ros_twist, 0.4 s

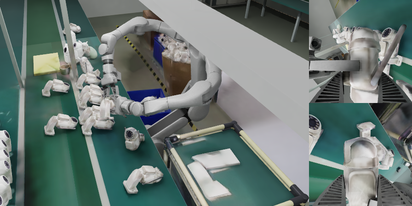R 358 50 278, 12 65 -75, -64 63 44, 79. L 371 73 289, 34 -87 -37, 27 46 -84, 85. Base. Camera 613 1499 1268, -28 -77 -56, -94 35 0

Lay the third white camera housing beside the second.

right_twist: {linear: {x: 0.000, y: 0.000, z: 0.000}, angular: {x: 0.00, y: 0.00, z: 0.00}}
right_gripper: {position: 0.038}
left_twist: {linear: {x: 0.000, y: -0.003, z: 0.006}, angular: {x: 0.01, y: 0.01, z: 0.00}}
left_gripper: {position: 0.109}
cmd_vel: {linear: {x: 0.000, y: 0.000}, angular: {z: 0.000}}
